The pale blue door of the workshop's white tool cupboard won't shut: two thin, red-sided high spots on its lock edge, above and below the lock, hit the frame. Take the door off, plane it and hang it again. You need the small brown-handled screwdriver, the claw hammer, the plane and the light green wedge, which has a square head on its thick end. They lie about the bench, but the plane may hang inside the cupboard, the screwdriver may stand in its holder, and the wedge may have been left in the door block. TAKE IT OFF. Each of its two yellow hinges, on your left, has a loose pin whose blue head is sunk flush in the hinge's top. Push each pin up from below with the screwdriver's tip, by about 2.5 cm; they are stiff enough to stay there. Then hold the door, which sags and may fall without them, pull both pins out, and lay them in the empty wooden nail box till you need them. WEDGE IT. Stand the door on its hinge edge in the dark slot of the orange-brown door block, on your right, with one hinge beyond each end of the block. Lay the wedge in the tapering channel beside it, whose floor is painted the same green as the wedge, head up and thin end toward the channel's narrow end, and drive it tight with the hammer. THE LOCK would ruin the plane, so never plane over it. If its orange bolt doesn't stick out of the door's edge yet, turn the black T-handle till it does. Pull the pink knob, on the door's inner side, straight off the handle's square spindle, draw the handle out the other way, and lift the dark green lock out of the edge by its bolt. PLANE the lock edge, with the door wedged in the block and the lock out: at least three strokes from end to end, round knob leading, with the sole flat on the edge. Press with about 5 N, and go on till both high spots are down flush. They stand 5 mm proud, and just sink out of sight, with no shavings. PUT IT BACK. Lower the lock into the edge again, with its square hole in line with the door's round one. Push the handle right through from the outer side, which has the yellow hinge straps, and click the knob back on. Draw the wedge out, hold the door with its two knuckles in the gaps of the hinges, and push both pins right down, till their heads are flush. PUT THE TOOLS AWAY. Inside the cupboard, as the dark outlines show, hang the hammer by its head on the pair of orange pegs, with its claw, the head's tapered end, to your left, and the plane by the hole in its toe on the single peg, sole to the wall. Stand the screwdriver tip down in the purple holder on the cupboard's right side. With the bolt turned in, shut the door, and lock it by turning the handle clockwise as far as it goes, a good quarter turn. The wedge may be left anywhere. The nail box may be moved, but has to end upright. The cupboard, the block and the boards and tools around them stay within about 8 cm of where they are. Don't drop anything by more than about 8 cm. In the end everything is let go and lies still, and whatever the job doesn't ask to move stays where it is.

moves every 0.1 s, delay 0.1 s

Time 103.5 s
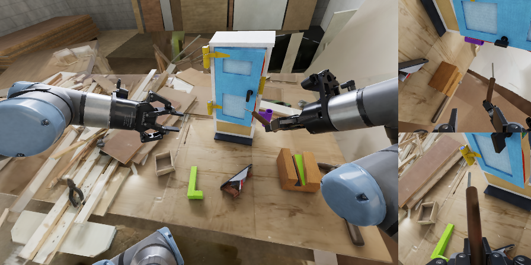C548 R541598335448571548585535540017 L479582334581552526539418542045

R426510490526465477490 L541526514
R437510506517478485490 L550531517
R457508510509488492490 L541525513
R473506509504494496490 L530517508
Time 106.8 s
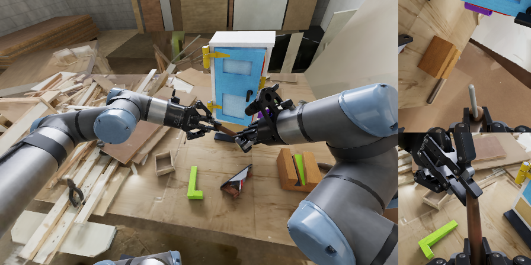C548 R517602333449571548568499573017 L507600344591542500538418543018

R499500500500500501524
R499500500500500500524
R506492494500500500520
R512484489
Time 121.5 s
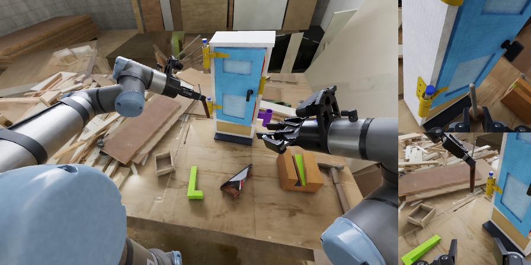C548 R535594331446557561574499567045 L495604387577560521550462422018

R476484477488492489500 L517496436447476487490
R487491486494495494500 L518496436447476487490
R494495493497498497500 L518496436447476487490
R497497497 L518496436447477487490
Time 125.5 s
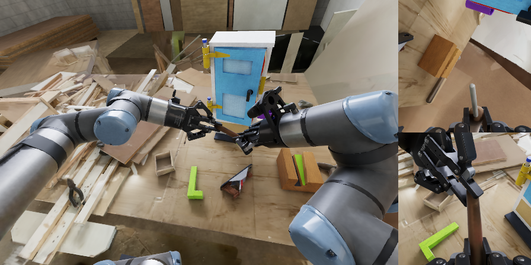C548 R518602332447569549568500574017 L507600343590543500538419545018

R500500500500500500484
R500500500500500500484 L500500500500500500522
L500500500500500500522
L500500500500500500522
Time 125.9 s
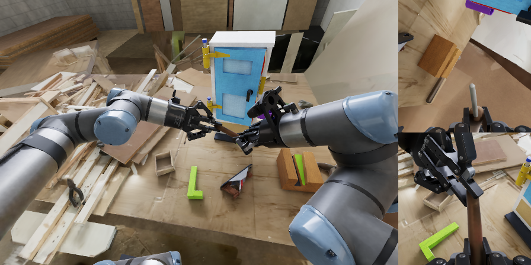C548 R518602332447569549568500574017 L507600343590543500538419545018

L500500500500500500522
L486494500500500500518
L473487500
L460481501
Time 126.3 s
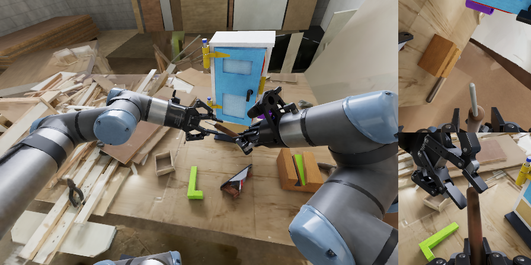C548 R518602332447569549568500574017 L507599343590543500538419545040

L451477501
R508493494 L460481500
R516486488499501500490 L472487500
R537483495491513508490 L483492499
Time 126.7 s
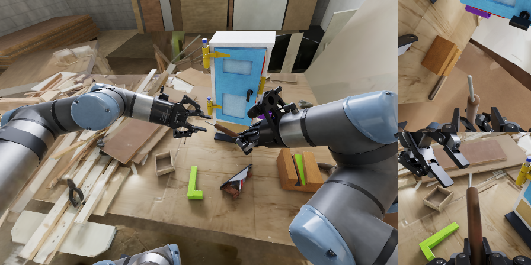C548 R518602332447569549568500574017 L497595343590543500538419545040

R556481505483525516490 L491496499
R571484520473539526490 L501500504507499503500
R580488533466549533490 L508502508513498506500
R584492542462556538490 L519506517526496512500
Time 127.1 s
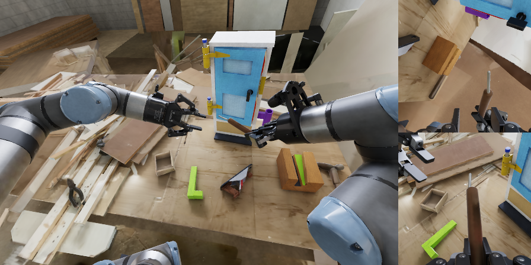C548 R529598333448569550578516560017 L494593343590543501539419543040

R585495549459560541490 L526509521534495515500
R566496539468547532490 L525507520532495514500
R560497544467550534490 L530507523538494516500
R556497548465553536490 L534507525542493518500
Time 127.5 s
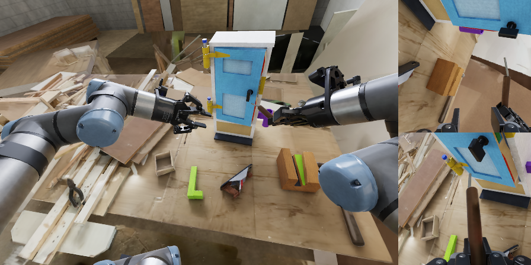C548 R548597343450570551584553510017 L499595348585551514547416526040

R553497557462559541490 L538507529547493520500
R552497564458564545490 L542507531552492522500
R547497569457568547490 L545507534556491523500
R542497572456569548490 L547507536559491524500
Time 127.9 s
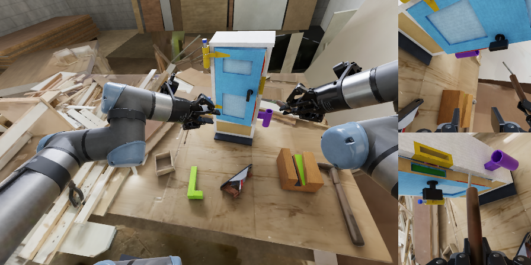C548 R561596356452570553555571456017 L506598354575556534559419502040

R530498576457570549490 L549506537562490524500
R520498579457571550490 L550505537564490524500
R510498583457572551490 L551504536564490524500
R504498587457574553490 L550504534564490524500
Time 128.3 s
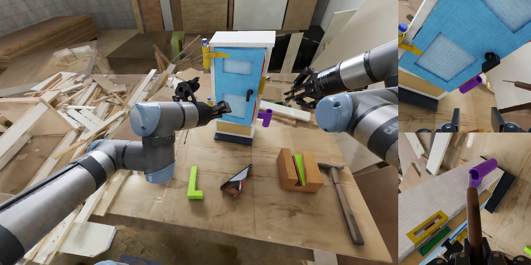C548 R568595373454571554494558419017 L515600363562549561574438474040

R500498580461568548490 L550504532563490524500
R498498573464561544490 L548505530561491524500
R497499556473547533490 L541505524552492521500
R498499538481532523490 L534506519544493517500
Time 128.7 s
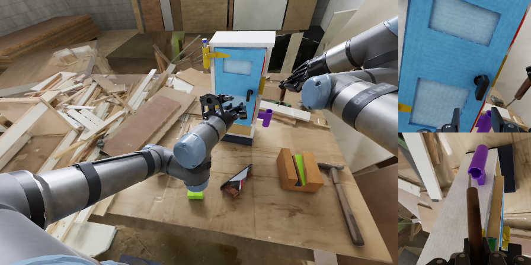C548 R569595390457571555437520425017 L527601372549522584586474456040

R499500522490518513490 L523505511530495512500
R499500511495509506490 L515504506519497507500
R499500505498504503490 L508503502510498504500
R499500503 L505502500505499501500
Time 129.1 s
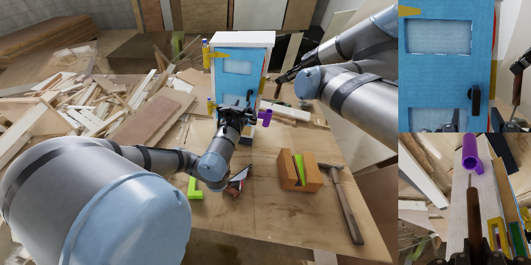C548 R568595397458572555421501438017 L533602376544502590590498456040

L503501499
L502501499
hold
hold
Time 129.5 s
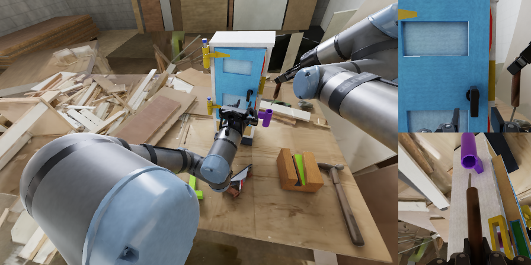C548 R568595397458572556420500440017 L534602377543500590590500457040

hold
hold
hold
hold
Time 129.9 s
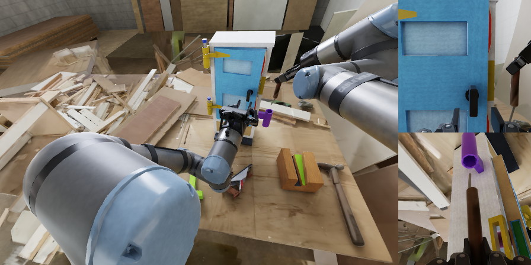C548 R568595398458572556421500439017 L534603376543499590590500457040

R500504500
R500508500
R499518501501501501490
R499528501
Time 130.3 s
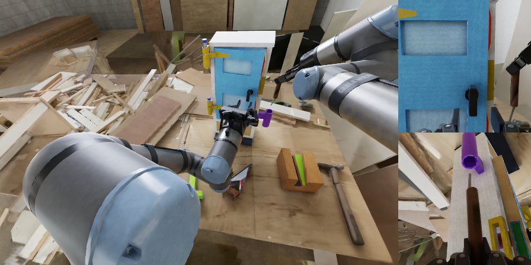C548 R568596397458571556421501439017 L534603376543500590590500457040

R499539502
R499546501
R500551501
R500554500
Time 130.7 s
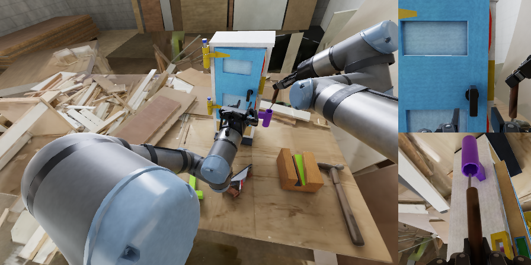C548 R568603398458571557420501439017 L534603376543500590590500457040

R500552500
R500549500
R500539500
R500531500
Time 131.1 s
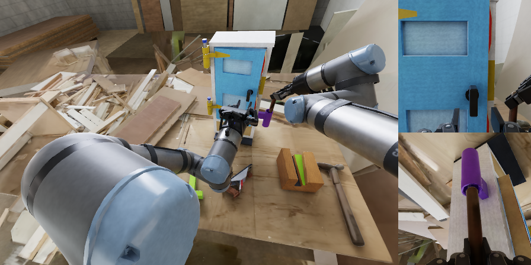C548 R568615398458570557420501439017 L534603376543500590590500457040

R500522500499500501524
R500513500499500501524
R500508500499500501525
R501504501500501501525
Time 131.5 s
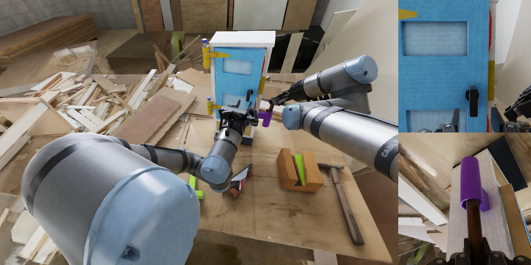C548 R568621398457571556421500439019 L534603376543500590590500457040

R501503501500501501520
R501502501
hold
hold
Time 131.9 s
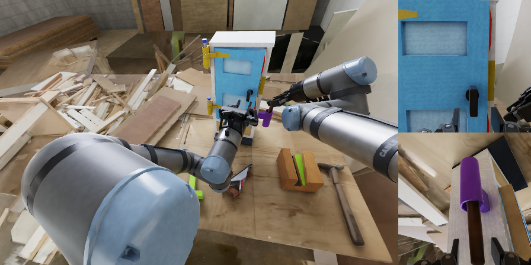C548 R568622398457570557420500440041 L534603376543500590590500457040

hold
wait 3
L502500504
L504500509
L509500518
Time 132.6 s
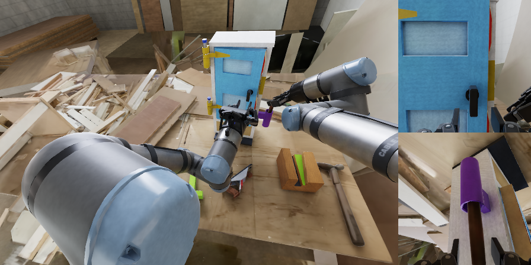C548 R568622398457570557420500440041 L534603377543500590590500457040

L513499526
L515499532499499500500
L517499535
L515499533
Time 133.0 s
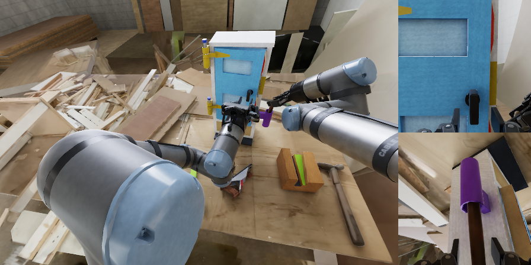C548 R568622398457570557420500440041 L537602382543500590590500457040

L513500529
L509500521
L506500513
L503500507500499500460
